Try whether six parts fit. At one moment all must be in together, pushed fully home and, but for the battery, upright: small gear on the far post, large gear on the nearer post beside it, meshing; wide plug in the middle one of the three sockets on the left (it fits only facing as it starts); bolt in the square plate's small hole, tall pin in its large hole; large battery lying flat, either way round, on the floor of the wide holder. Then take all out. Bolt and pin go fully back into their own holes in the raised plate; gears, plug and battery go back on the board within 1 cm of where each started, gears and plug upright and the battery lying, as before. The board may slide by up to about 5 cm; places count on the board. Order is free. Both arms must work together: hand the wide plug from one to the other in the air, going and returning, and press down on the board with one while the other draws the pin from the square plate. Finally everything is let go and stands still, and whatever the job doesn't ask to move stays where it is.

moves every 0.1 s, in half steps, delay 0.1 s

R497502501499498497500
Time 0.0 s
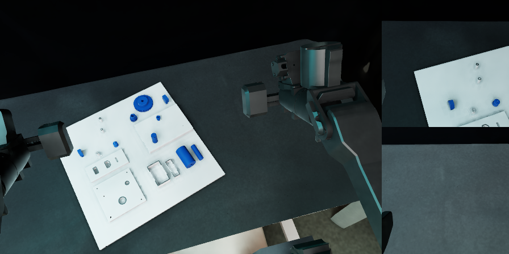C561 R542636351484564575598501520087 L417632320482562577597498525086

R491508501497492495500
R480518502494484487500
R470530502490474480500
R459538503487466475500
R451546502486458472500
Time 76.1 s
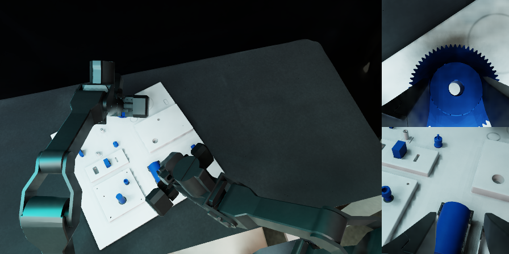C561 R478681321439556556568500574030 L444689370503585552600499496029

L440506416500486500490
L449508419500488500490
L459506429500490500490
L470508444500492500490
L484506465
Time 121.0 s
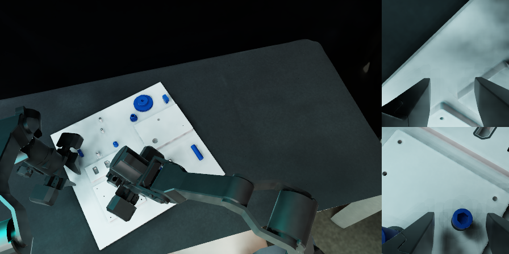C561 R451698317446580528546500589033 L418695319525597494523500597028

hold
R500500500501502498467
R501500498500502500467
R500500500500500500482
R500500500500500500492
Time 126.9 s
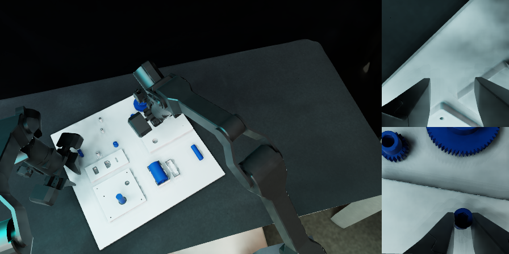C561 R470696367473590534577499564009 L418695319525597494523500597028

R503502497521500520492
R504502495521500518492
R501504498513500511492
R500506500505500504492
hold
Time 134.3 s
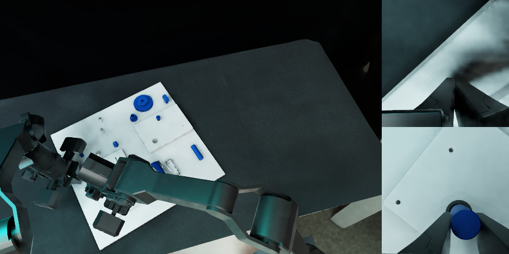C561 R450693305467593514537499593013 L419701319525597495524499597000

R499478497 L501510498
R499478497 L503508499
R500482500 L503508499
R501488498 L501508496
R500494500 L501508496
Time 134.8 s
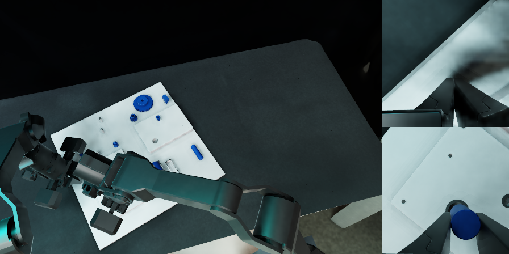C561 R449689305467593514537499593013 L419701319525597495524499597000

L503508499
L503504499
L501498496
L501496498
L501494498
L500492500
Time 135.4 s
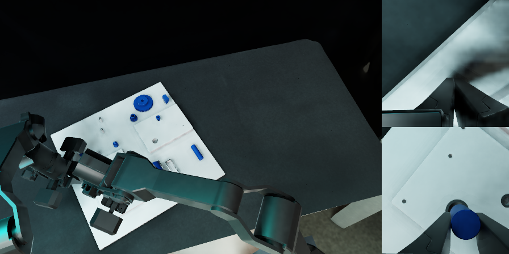C561 R450688305467593514537499593013 L419701319525597494524500597000

L500492500
L500492500
L500492500
L500492500
L500490500
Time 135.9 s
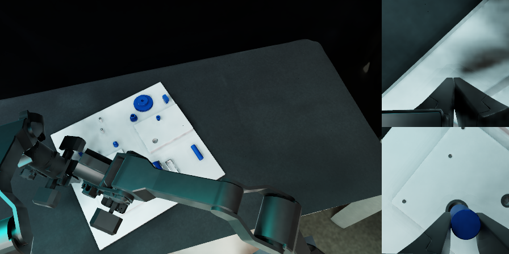C561 R450688305467593514537499593013 L419699319525597494524500597000

L501490498
L500490500
L500490500
L500490500
L500494500
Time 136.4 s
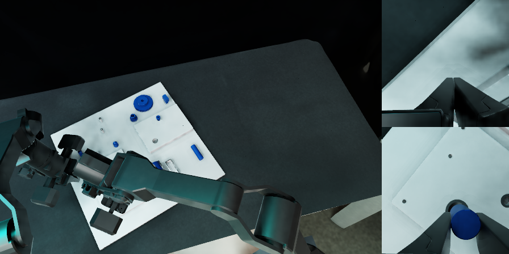C561 R450688305467593514537499593013 L419697319525597494524500597000

L500496500
hold
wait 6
L482486496
L438454483503500503500
L392418464507500504500
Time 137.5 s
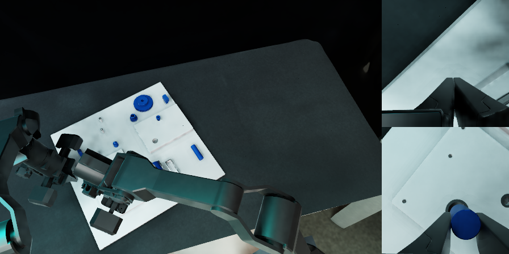C561 R450688305467593514537499593013 L416694318525597494524499597000

L374396441508500507500
L390402431506500506500
L430432445
L472470476
L495494496
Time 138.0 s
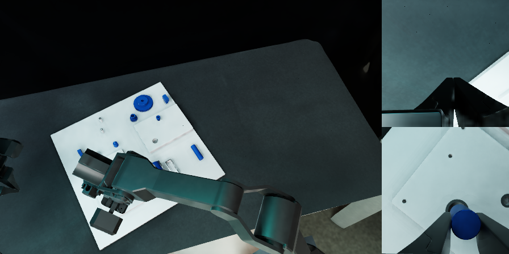C561 R450688305467593514537499593013 L392674305522598499524496597000

hold
hold
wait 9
R502500513501502498490
R510500546498512493490
R525502589494522487490
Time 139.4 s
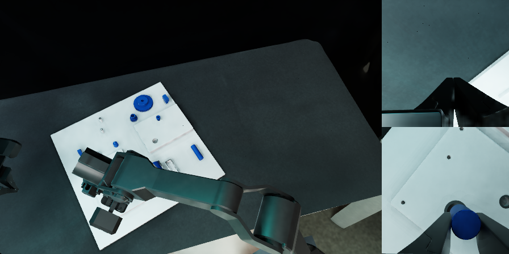C561 R450688306467593514538499592013 L392674305522598499524496597000

R544504625491532484490
R561504639491536482490
R574506637489536482490
R577506621488532485490
R570506593489526488490
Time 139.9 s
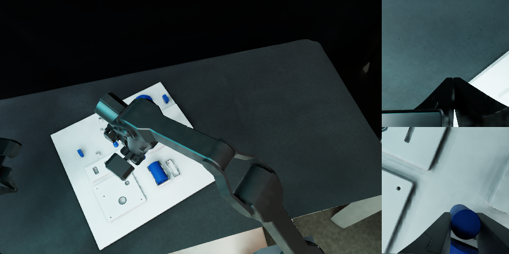C561 R464689337485598514562499578013 L392674305522598499524496597000

R547504556494516494490
R519502519497506497490
hold
hold
hold
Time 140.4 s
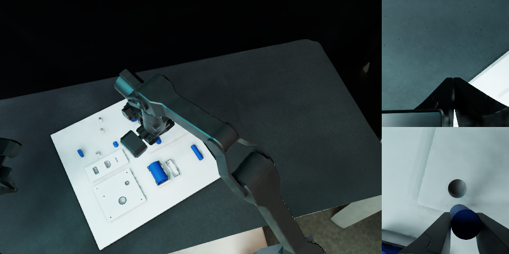C561 R472690346490599511570499572013 L392674305522598499524496597000

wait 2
R494506504
R490510509
R493508508
R492508506497502501490
R493506508
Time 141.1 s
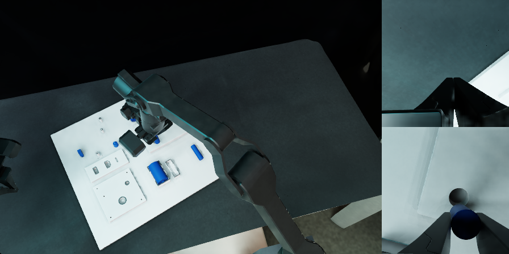C561 R470691348490599511570499572013 L392674305522598499524496597000

R493506508
R494504504
R497504503
R499504502
R500504500
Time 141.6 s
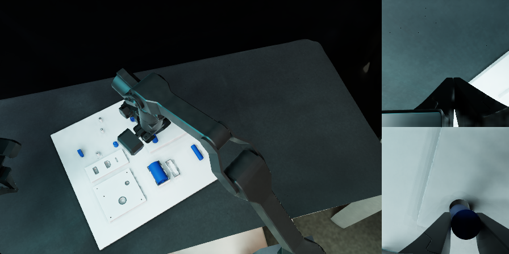C561 R469693349490599510570500571013 L392674305522598499524496597000

R500504500
R500504500
R499504502
R497504501
hold
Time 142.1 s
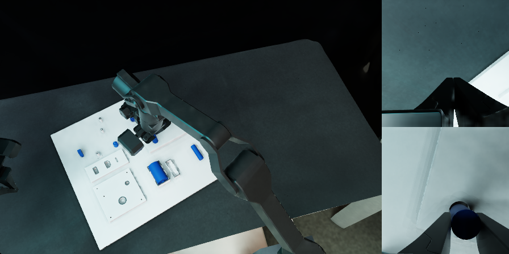C561 R469694349490599510570500571013 L392674305522598499524496597000

R499502502
R499502504
R497502503
hold
R500502500506500506490
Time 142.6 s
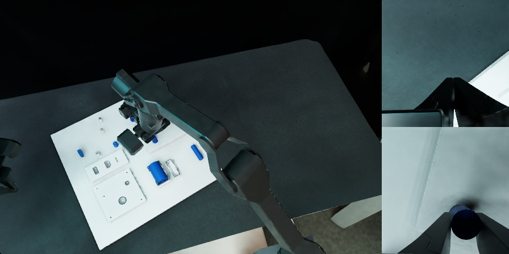C561 R468694349490599510570500571013 L392674305522598499524496597000

R503504499514500515490
R503504497516500516490
R503504497514500515490
R503500497514500515490
R504500495514500515490
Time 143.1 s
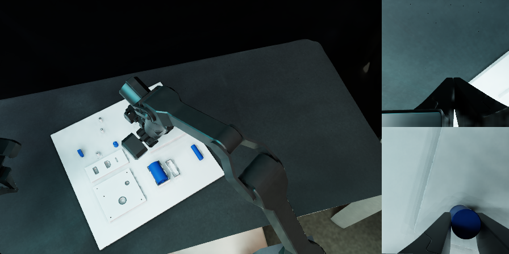C561 R469695349480596520570500571013 L392674305522598499524496597000

R503504499509500510490
R503508499
R500504500
hold
hold
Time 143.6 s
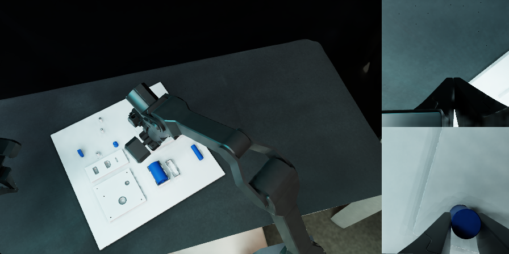C561 R469696349474593525570500571013 L392674305522598499524496597000

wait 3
R500504500
R500506500
R500508500
R500510500
R500506500
R501504498
R500502500
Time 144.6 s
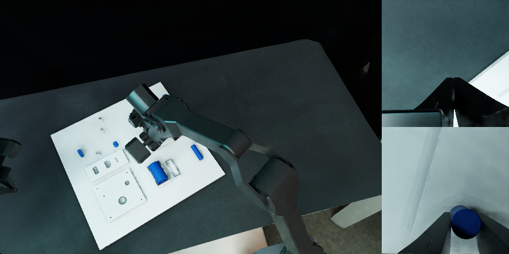C561 R469697349474593525570500571013 L392674305522598499524496597000

R502500501
R502502501498500499514
R502502501498500499513
R500502500500500500512
hold
hold
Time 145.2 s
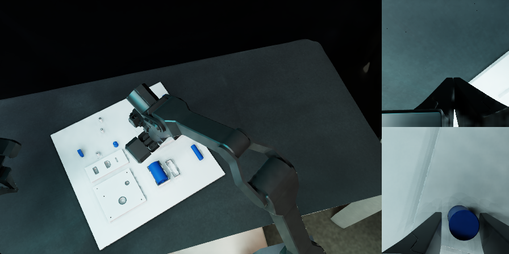C561 R469697349474593525570500571024 L392674305522598499524496597000

hold
hold
R500488500
R502476501
R500470500
R502468501
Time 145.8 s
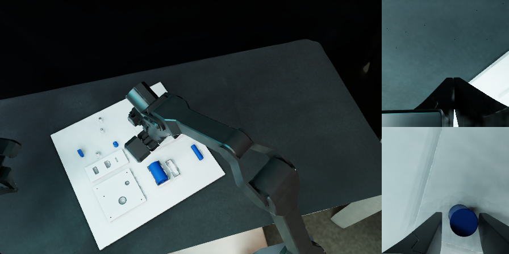C561 R469694349474593525570500571023 L392674305522598499524496597000

R500470500500500500540
R500470500500500500540
R500476500500500500539
R500488500500500500517
R500496500500500500505
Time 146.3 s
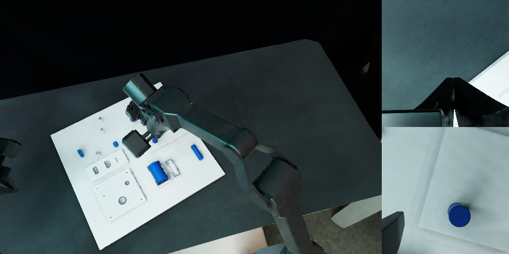C561 R469688349474593525570500571074 L392674305522598499524496597000

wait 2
R499502497501498498500
R500502494501490496500
R501504490500482494500
R502508482499472491500
R502506475499464489500
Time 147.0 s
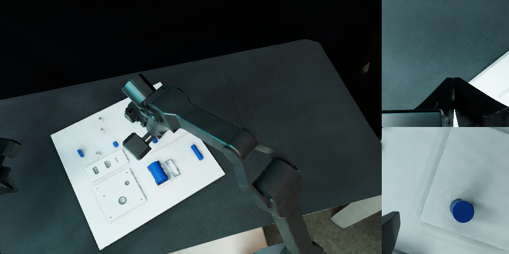C561 R470688347475594523564498577077 L392674305522598499524496597000

R504508470502456488500
R503508465500450487500
R504510463500446487500
R504506463499444489500
R505508460499442489500
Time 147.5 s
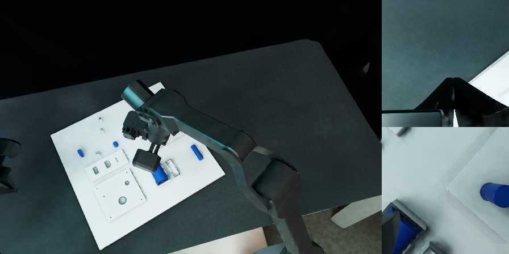C561 R470690340477597512527495596077 L392674305522598499524496597000

R506506458499440491500
R507506460499442491500
R508506463498444493500
R507502467497448495500
R506504468497452497500
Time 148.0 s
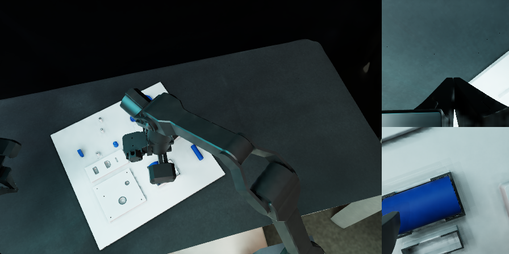C561 R472691330481598499478497597077 L392674305522598499524496597000

R505502472496458499500
R505502479498466499500
R503500484500476500500
R503500491498486499500
R500500494
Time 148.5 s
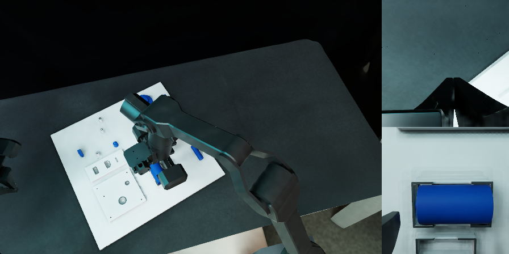C561 R473691324483598491450499587077 L392674305522598499524496597000

hold
hold
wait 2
R500508500500502500500 L500500500500500500540
R499516502 L500500500500500500540
R499520502502502501500 L500500500500500500531
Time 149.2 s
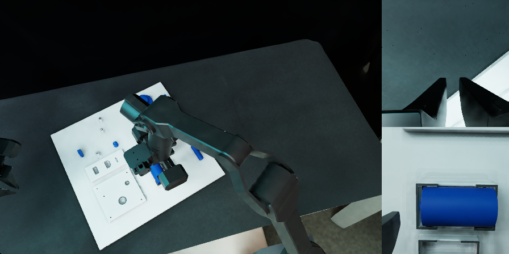C561 R473692324483598490449500586077 L392674305522598499524496597019

R499520502502504501500 L500500500500500500510
R500518500
R500512500
R500512500
R501512498
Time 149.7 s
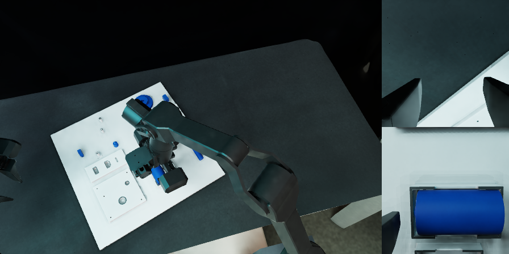C561 R473696324482598491451499587077 L392674305522598499524496597039

R500510500
R500508500
hold
hold
R501502498498500499466
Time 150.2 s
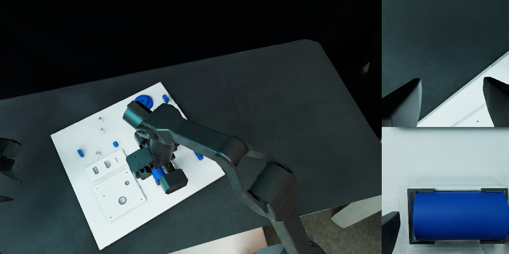C561 R473698324482598491451499587077 L392674305522598499524496597039

R501500498500500500466
R500498500500500500481
R498500499500500500490
R499500502500500500490
R498500499500500500490
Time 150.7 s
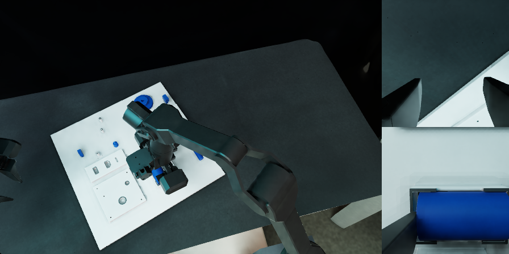C561 R473698324483598491451500587053 L392674305522598499524496597039

R500492500
R500486500
R501488498
R501488498
R501486498
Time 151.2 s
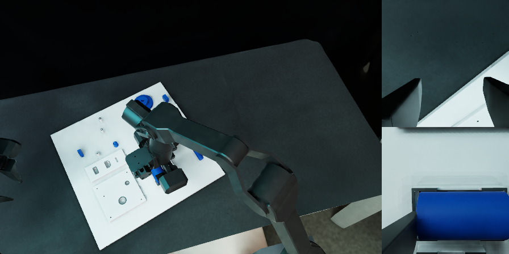C561 R473696323483598491450499587053 L392674305522598499524496597039

R502488501
R502490501
R501490498
R501488498
R500488500
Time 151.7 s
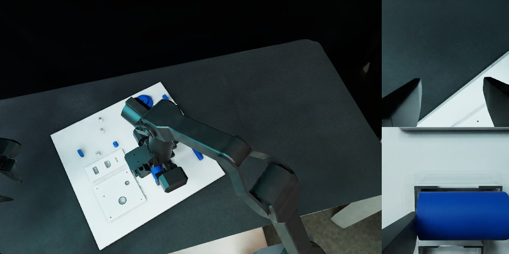C561 R473693323483598491451499587053 L392674305522598499524496597039

R502490501
R500490500
R502490501
R503490499
R501490498
